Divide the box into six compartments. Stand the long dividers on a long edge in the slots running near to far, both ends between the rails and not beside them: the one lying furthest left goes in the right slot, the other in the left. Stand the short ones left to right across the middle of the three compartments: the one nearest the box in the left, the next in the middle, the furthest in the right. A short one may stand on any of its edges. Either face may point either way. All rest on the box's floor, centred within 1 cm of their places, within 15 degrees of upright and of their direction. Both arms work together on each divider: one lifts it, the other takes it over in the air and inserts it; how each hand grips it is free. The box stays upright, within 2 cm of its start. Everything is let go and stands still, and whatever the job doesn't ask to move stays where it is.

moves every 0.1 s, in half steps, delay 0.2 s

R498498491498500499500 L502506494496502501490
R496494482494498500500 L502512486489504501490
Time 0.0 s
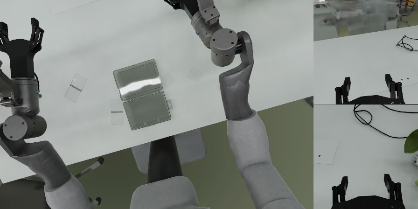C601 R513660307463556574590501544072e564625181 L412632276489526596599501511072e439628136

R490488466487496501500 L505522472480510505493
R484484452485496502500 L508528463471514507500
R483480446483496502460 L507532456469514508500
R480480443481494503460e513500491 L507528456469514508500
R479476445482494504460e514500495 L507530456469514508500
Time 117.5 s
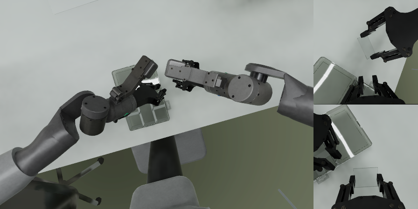C601 R512662242445583511523502597044e611560215 L502662231563576515571451449019e400589176

R505504497505490522500 L499486535488472484500
R507504496503494511500 L498492522492482492500
R507504498 L501492519492486492500e505518489
L503490519492484490500e505518489
L501492519492484490500
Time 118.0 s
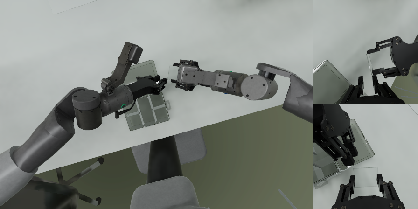C601 R511663241430571510515501599044e614563212 L503659238568570522573438471019e400591174

L500494515494486492500
L497498512497492497500
L499496510497492495500
L501494513493490494500
L500494515493488494500
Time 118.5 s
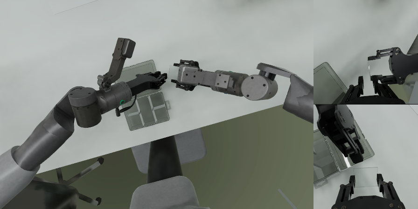C601 R511663242430571510515500599044e614563212 L503657241570567525571432482019e400594172

L501496513497492495500
L501498504
hold
hold
hold
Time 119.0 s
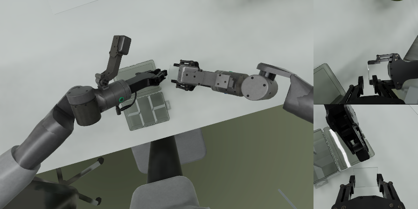C601 R511663241430571510515500599044e614563212 L503656243571565527570429488019e401595172

L517510498
L532522496
L527520493
L520520493
L518522496
L520522493
L514516495
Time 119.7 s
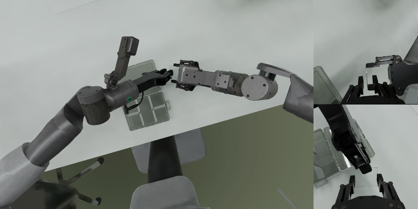C601 R511663241430571510515500599044e614563212 L508660243571565528570429489019e404597173

L507508498500500500481
L502504499500500500481
L502502499500502500491
L503500497
L503500497
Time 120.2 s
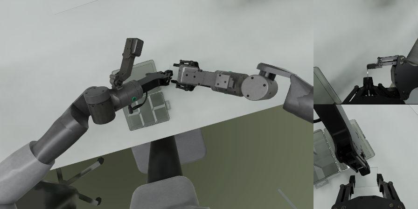C601 R511663241430571510515501599044e614563212 L510663243571565528570429489001e406599174

L503500497
R500500500500500500515 L503500497
R502500501500500500515
R506496500500500500510
R509490498
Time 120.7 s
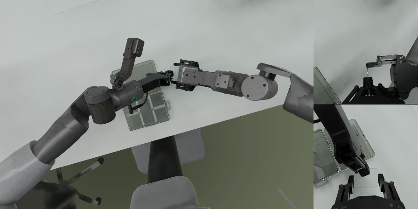C601 R511663241430571510515501599052e614563211 L511663242571565527569429488001e406599174

R509490498
R509490498
R509490496
R509490496
R505494497
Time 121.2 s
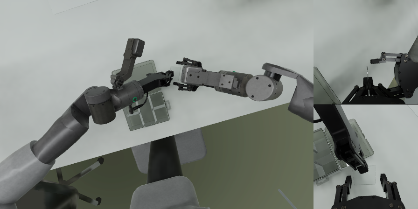C601 R513661241430571510515500599058e616562210 L511663242571565527569429488001e406599174

hold
hold
hold
R509494498 L495500495503506505500
R516486496 L491502487506512508500
R528472497 L486500474509520513500
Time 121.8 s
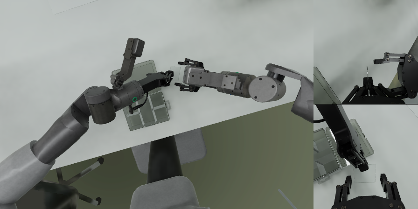C601 R514660241430571510515501599058e617561208 L510663242571565527570429487001e406598174

R535462495 L481500464512528518500
R540458498 L481498464514532518500
R537458500 L481500464514530518500
R531464500 L481500464512530518500
R525470500 L481500462512532518500
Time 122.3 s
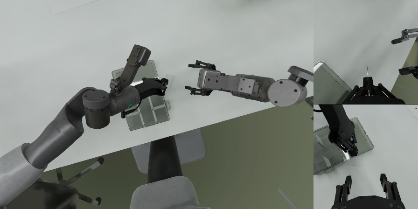C601 R522652239430571509514501599058e623557199 L506663235566573519574442465001e403594175

R512484501 L479500463514530518500
R503494503 L479500461514530518500
L481500462512532518500
L481500464511532520500e495486505
L481500464513530520500e495484505
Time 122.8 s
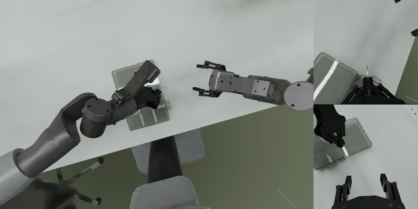C601 R526648239430571510515501599058e626555192 L500664226557581511569460439001e400588177

L483498462514530516500
L482498460512532518500
L480500459511530520500
L481500462514532518500
L482500460512532518500e499460520
